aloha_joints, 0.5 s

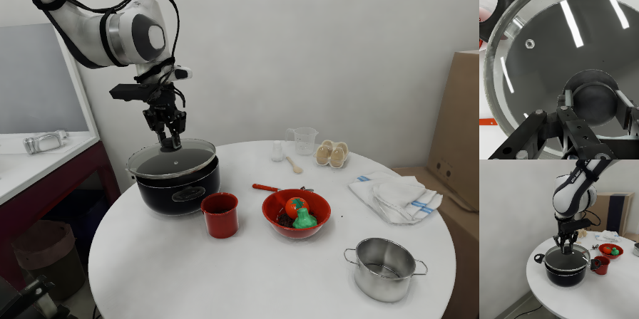R joints 3 34 14 -106 -12 137 22, 614 177 186, -2 0 -100, -3 100 0, 45. Camera 141 -357 456, 75 49 -44, 51 -86 -8
[0.044, 0.592, 0.250, -1.843, -0.216, 2.390, 0.389, 0.50]

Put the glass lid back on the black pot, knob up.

[0.062, 0.612, 0.238, -1.807, -0.217, 2.404, 0.390, 0.05]
